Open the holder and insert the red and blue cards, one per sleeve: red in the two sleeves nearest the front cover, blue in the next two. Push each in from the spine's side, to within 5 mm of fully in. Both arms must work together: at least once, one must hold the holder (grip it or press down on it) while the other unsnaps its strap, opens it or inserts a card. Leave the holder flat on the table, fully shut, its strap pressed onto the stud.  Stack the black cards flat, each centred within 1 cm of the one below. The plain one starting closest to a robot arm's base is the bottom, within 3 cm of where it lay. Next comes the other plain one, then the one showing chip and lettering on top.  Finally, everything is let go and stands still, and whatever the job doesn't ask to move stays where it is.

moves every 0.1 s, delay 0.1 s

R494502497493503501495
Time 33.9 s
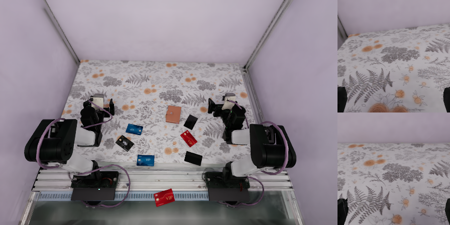C561 R573681370485521597599506514094 L424686368495524597599513502093

R489504493486505502495
R485504490480508503492
R483501491478510504492
R487506492475512504492
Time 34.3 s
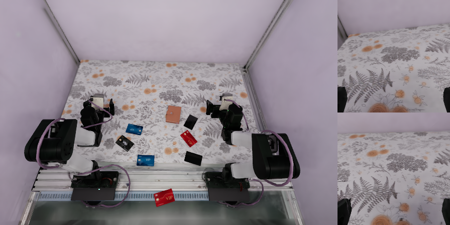C561 R569682368486531594599509512086 L424686368495524597599513502093

R489516488472514504492
R491520485470514503492
R490518483471515503494
R490514483472515503500
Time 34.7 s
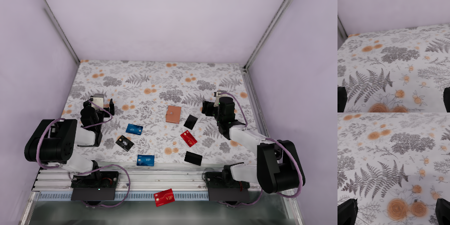C561 R562684366492552585599514501075 L424686368495524597599513502093

R490513483473515502500
R490516482472514502500
R490518481472514502500
R489517480472514502500
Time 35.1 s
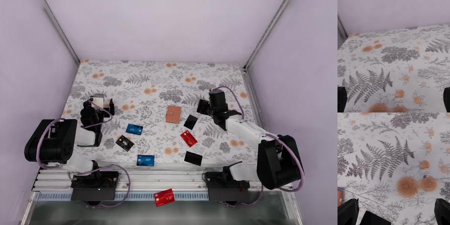C561 R557686364497571570598516488074 L424686368495524597599513502093

R488515480473514502500
R487514479473513501500
R487514479473513501500
R486514478473513502500
